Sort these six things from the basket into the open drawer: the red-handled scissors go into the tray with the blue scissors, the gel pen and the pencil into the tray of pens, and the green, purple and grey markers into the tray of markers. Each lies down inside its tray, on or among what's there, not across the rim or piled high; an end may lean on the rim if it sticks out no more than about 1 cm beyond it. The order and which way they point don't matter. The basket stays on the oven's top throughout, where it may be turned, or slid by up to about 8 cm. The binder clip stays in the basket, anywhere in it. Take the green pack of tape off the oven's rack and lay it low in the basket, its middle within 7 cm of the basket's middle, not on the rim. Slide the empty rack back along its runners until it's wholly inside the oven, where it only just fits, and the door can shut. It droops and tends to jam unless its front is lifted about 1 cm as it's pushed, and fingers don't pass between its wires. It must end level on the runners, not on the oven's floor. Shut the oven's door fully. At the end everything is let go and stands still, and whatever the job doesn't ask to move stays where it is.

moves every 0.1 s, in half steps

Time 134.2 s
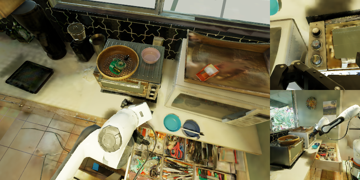C563 R503658307527577557410500543088e440583166

done
